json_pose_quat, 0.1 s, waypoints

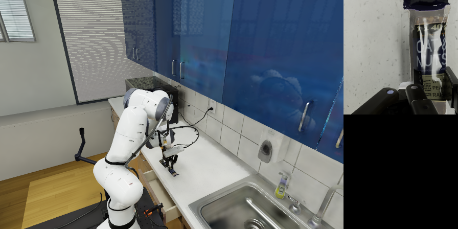R 390 307 51, 6 -20 -98, -100 -5 -5, 23. Camera -70 -620 941, 41 81 -42, 89 -45 0
{"arm": {"position": [0.390, 0.307, 0.051], "rotation": [0.052, 0.720, -0.685, 0.094], "gripper": 0.023}}

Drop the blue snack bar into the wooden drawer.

{"arm": {"position": [0.324, 0.321, 0.052], "rotation": [0.043, 0.715, -0.690, 0.106], "gripper": 0.000}}
